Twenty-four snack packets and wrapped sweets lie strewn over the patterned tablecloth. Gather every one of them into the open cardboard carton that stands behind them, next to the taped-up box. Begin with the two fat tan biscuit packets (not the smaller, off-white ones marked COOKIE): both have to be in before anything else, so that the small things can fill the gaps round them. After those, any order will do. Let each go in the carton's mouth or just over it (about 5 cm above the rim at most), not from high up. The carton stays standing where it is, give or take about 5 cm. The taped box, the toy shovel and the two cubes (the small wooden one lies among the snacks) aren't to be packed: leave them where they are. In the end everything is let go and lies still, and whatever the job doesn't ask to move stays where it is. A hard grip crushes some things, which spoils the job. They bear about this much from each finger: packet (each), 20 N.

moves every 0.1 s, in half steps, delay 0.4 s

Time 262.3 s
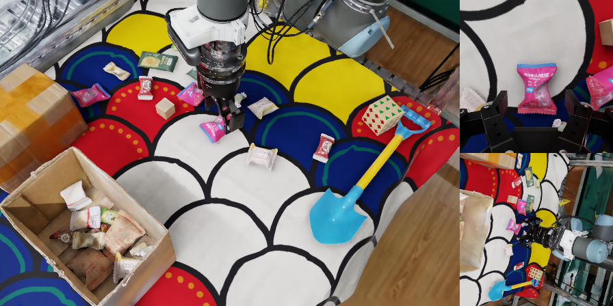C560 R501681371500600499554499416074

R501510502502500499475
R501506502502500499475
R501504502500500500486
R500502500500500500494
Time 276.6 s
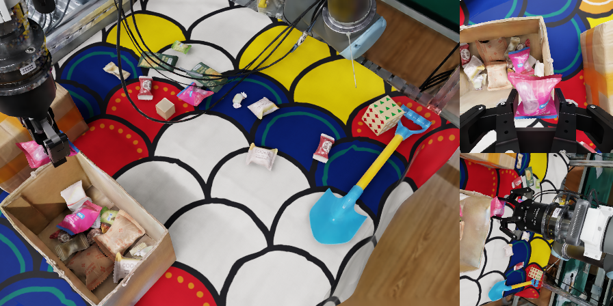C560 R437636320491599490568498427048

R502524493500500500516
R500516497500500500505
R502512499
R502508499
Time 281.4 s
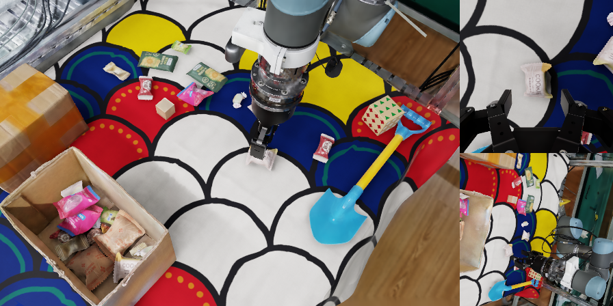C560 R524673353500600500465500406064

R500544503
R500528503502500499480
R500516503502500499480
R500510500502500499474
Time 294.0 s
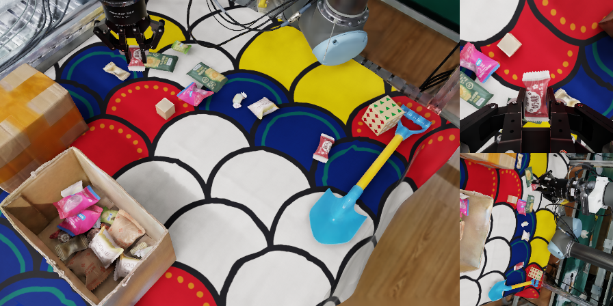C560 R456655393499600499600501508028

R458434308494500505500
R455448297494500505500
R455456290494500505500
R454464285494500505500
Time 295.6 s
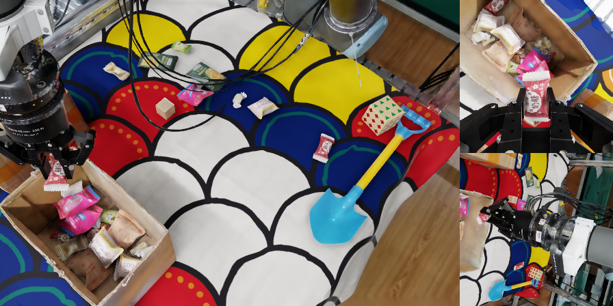C560 R439641316491599489599510507028

R499512498
R500510500
R500508500
R500506500
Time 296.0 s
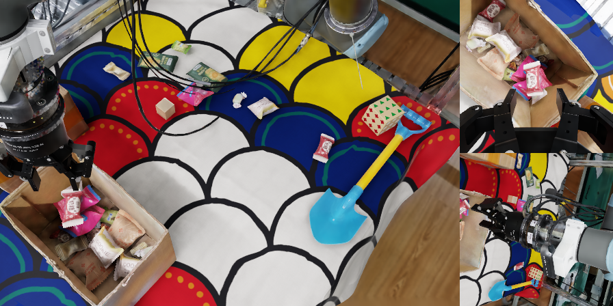C560 R438643314490599489599511507054

R500504500
hold
hold
hold
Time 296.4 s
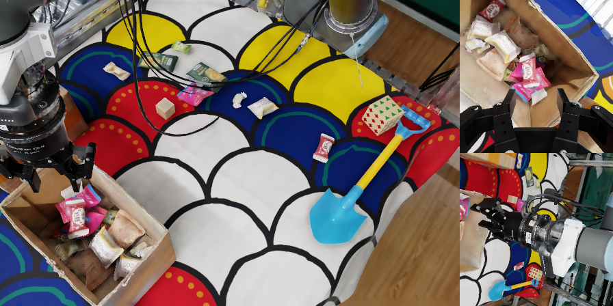C560 R438644314490599489599511507055

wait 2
R501484514502494499500
R500468527503488500500
R500454564504476499500
R498442596506466501500
R499454637507460500500
R501472670509454498500
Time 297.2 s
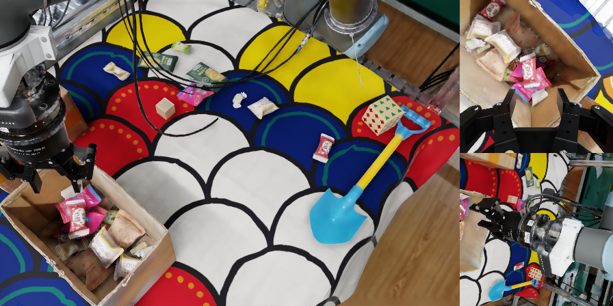C560 R438644315491599490599510509055

R501500690509452498500
R502520702509452498500
R504542705509452498500
R503556706507452500500
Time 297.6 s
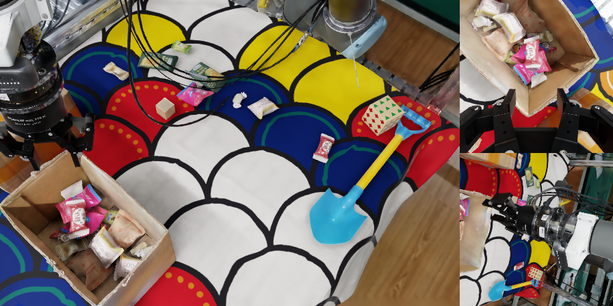C560 R438639327492599491597510523055

R504566705507450500500
R503572704507450500500
R503574704507450500500
R503576704506450498500
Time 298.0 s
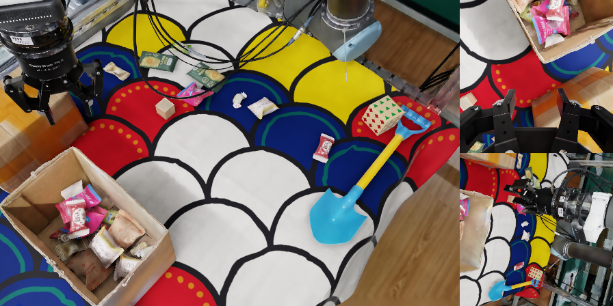C560 R438642351495600494590507542055

R502580702508450497500
R502582702508450497500
R502586682508450497500
R504588661506450495500
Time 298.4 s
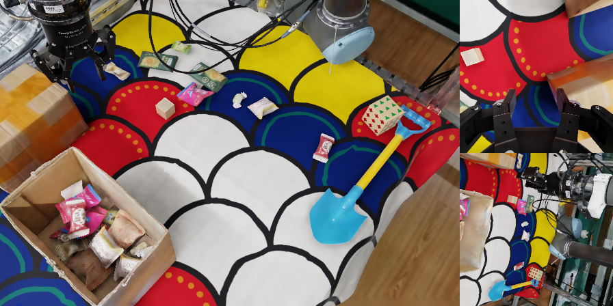C560 R438652379497600496578505562055

R503580622505458496500
R502572588503466498500
R501550556502476499500
R501532532502486499500
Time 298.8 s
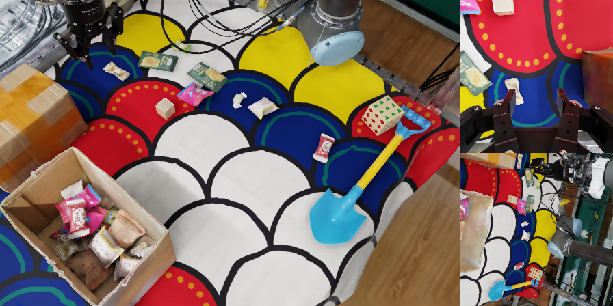C560 R438661399499600498565502576055

R500516517500492500500
R499508508
R499504506
R500502503
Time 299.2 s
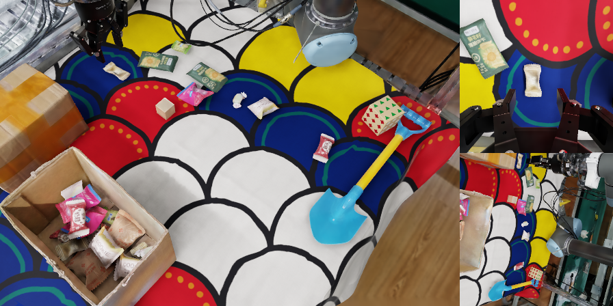C560 R438670410500600500554500584055

hold
hold
hold
hold
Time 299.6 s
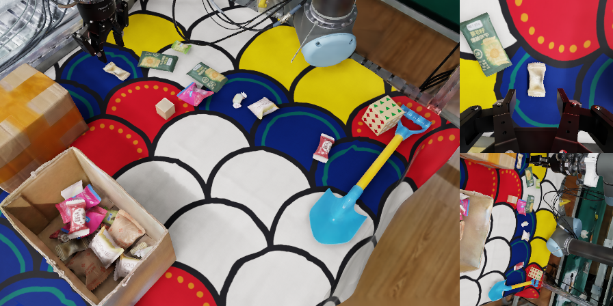C560 R438671411500600500553500585055

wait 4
R499520498
R499540498
R499568498
R502590499
R502592499
R503588500
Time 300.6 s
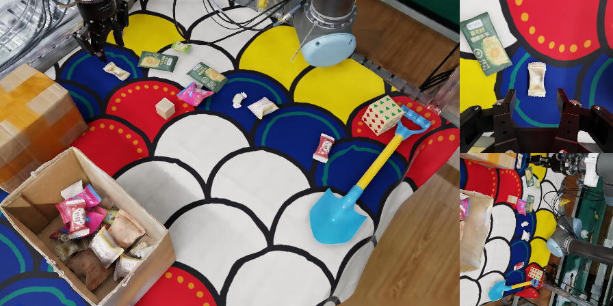C560 R438671411500600499553501585055

R501568502
R501550502
R501532502502500499480
R501520502502500499480
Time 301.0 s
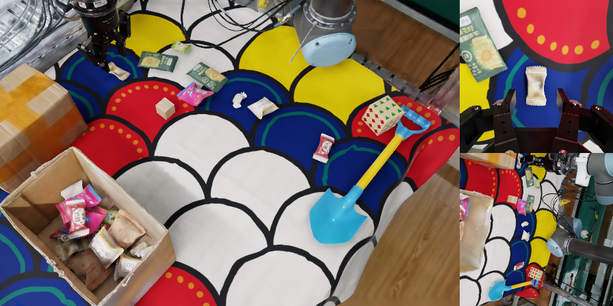C560 R438681410500600499553501585055

R501512502502500499474
R500508500500500500474
R500506500500500500485
R500504500500500500495
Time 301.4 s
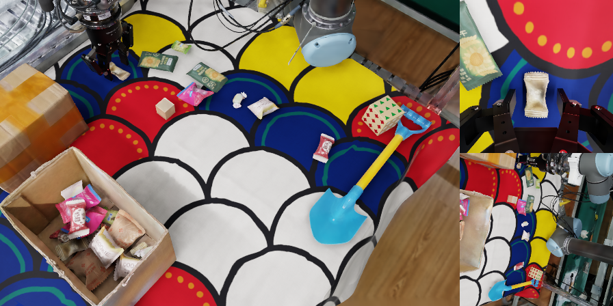C560 R438686410500600500553500585055

R500490500
R502476499
R502444496
R500412493
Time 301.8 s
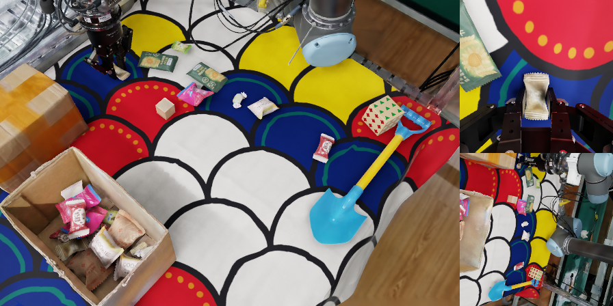C560 R438687410500600500553500585030

R498380491
R497360490
R498364491
R498376491
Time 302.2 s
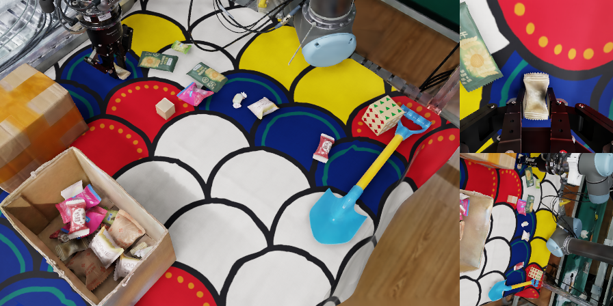C560 R438684410501600500553500585030

R501410494
R499440496
R500464497
R499478498
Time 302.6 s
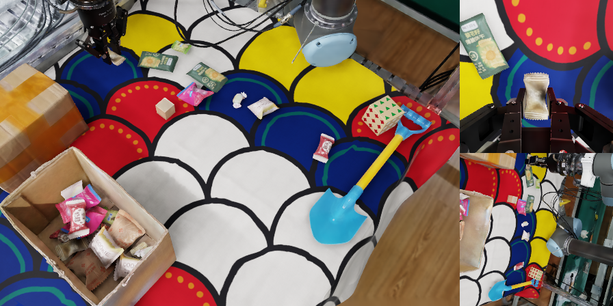C560 R438669409500600500553500585030

R499486498
R499490498
R500492500
R500494500
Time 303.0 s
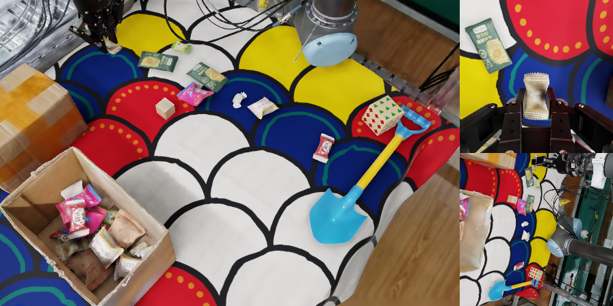C560 R438663409500600500553500585030

hold
hold
hold
hold
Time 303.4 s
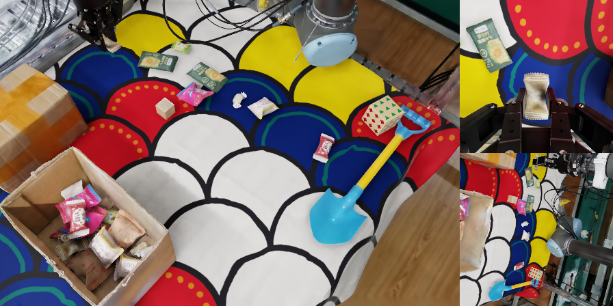C560 R438661409500600500553500585030

hold
R500482490498500501500
R499460481
R501426457495500504500
R500398436495500504500
R502392394494500505500
R502394360495500506500
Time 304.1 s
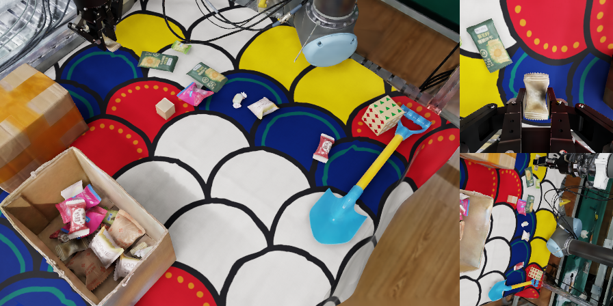C560 R438660408500600500553500585030

R501414328494500505500
R502434307495500504500
R503448294495500504500
R503458287495500504500
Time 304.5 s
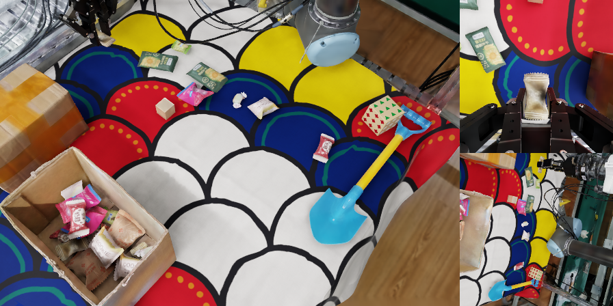C560 R438647397497600497553504585030

R503464284495500504500
R502468283494500505500
R504474282494500505500
R504478282494500505500
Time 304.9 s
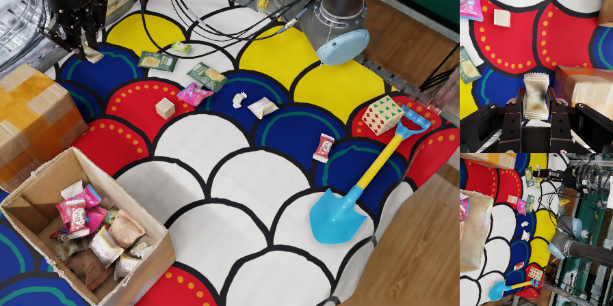C560 R438640376496600495553506584030

R504492282495500504500
R504504282495500504500
R504526306495500504500
R504546333495500504500
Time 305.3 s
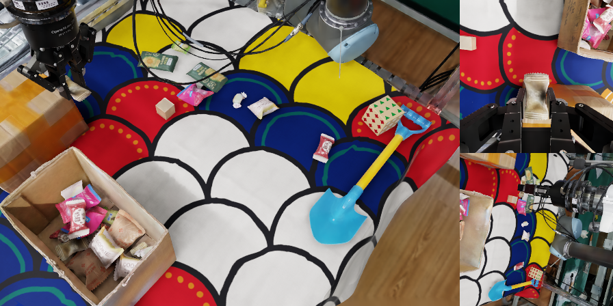C560 R437636350494600493553510584030

R503552376495500504500
R501554410
R500546443497500502534
R501538467498500501534
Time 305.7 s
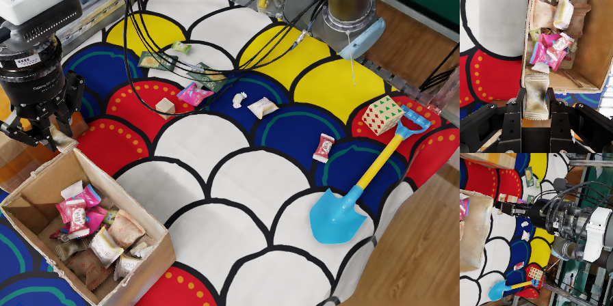C560 R438637325492599490553512584030

R500528483498500501534
R501522492500500500534
R502514496500500500523
R500510497500500500509
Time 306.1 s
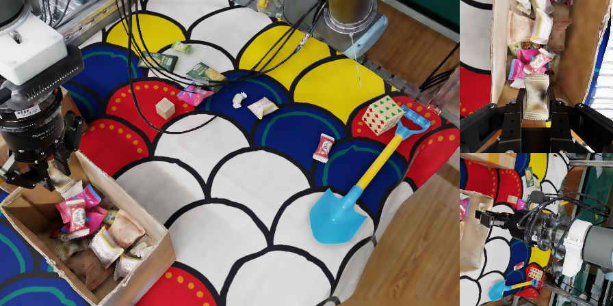C560 R438642315491599488553515584030

R502508499
R502506499
R502504499
hold
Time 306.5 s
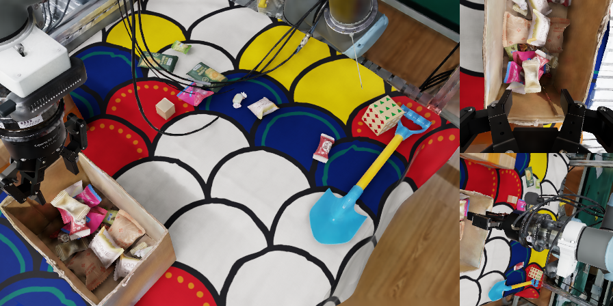C560 R438644314490599488553515584063

hold
hold
hold
R506482505502510499500
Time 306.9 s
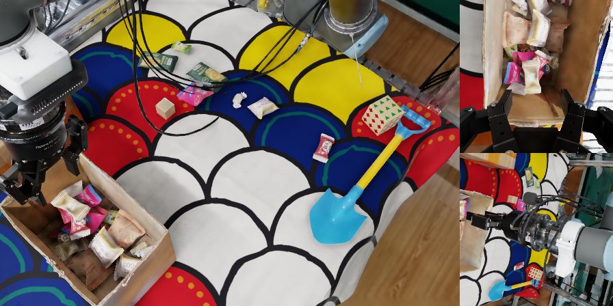C560 R438644314490599488553515584064

R513462511500518497500
R533434528501536494500
R551410542500550493500
R588412572498562491500
R618424597498568491500
R644448618498572491500
R660470631498574491500
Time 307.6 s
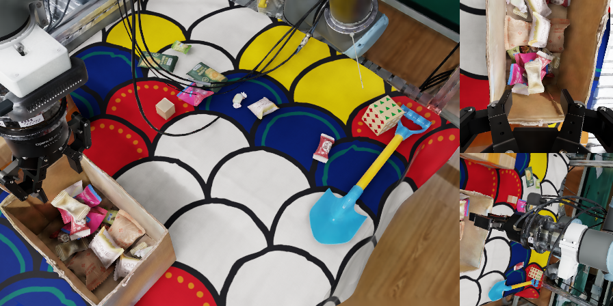C560 R440640316491599490561514578064

R669484639498576491500
R672492639498576491500
R673496641498576491500
R674498643500576490500
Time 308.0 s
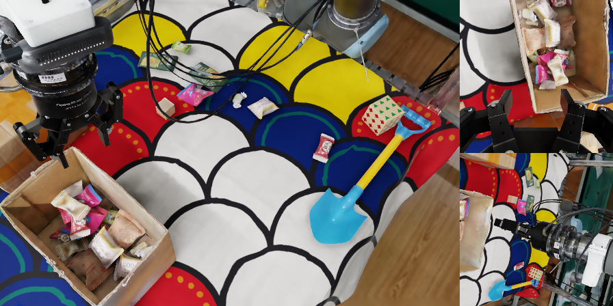C560 R457632329493599492583511554064

R674498643500576490500
R677500643501576492500
R677500643501576492500
R676500641501576492500
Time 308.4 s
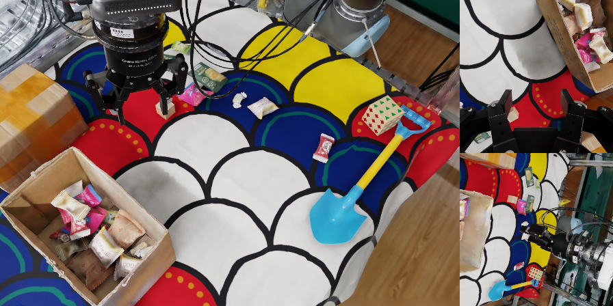C560 R475631344494600493595508529064

R674510643502576493500
R673520641501576494500
R655560627501574494500
R637600613501574494500
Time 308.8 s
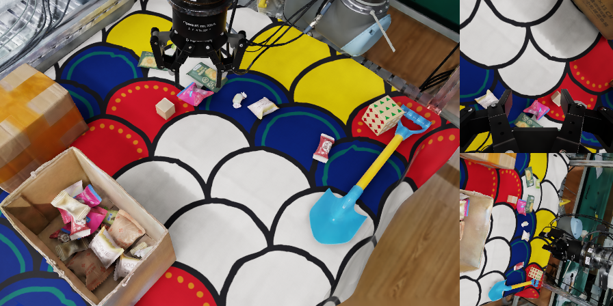C560 R497631361496600495600504497064

R601644584504574495500
R570678558504576495500
R544682537504576495500
R528678524504576495500
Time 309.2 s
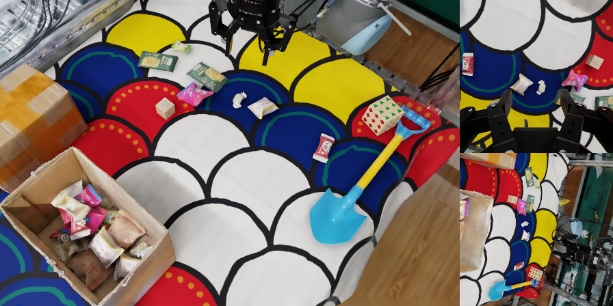C560 R517635377497600497594501466064

R519648516503564498500
R514620512503554498500
R509580508502536499500
R505548504502522499500
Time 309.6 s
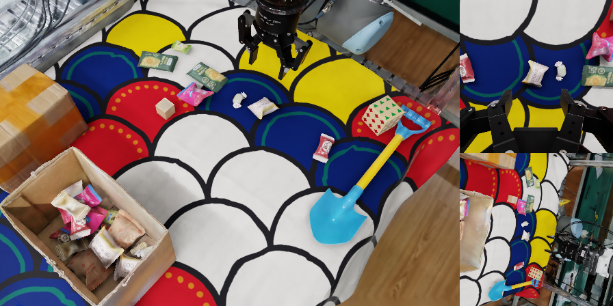C560 R525655384499600499579500439064

R502526503500512500500
R501512502
R500506500
hold
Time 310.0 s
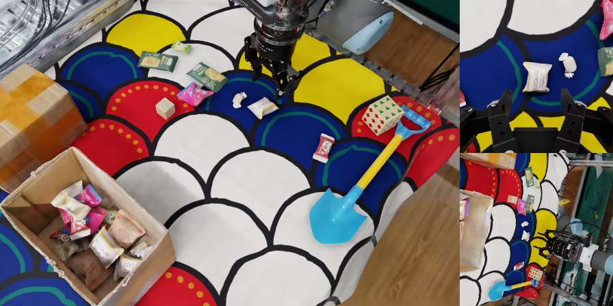C560 R526669385500600500564500424064

hold
hold
hold
hold
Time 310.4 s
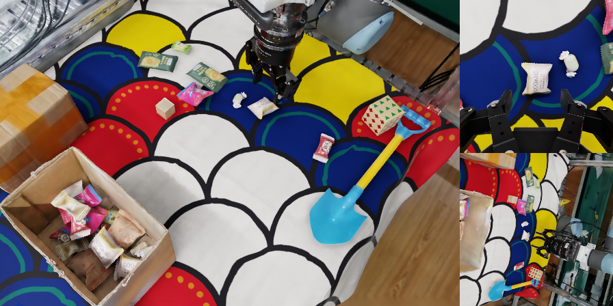C560 R526671385500600500563500422064

R500516500
R500534500
R500558500
R500578500
R501580502
R501576502
R501558502
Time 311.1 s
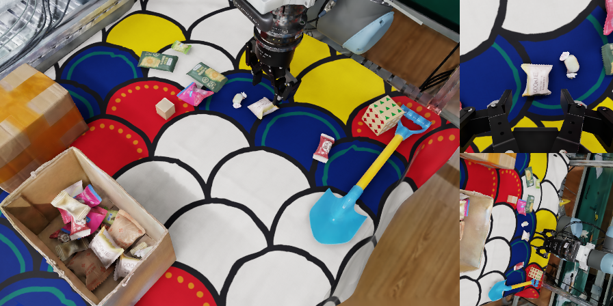C560 R526673385500600500562500422064

R501542502
R500526500500500500481
R500516500500500500481
R500510500500500500475
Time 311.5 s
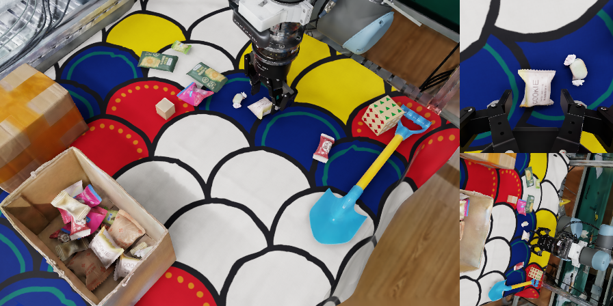C560 R526682385500600500562500422064

R500506500502500499475
R500504500502500499485
R500502500502500499494
R500488500
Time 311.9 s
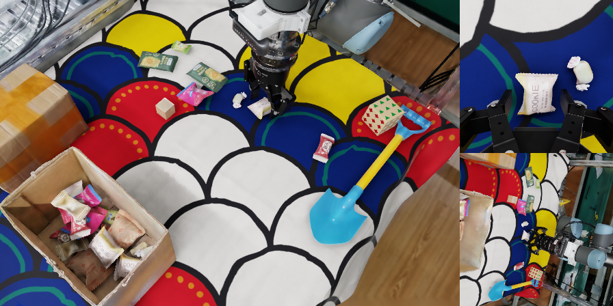C560 R526685385500600500562500422053

R499472498
R496440495
R494412495
R492384493
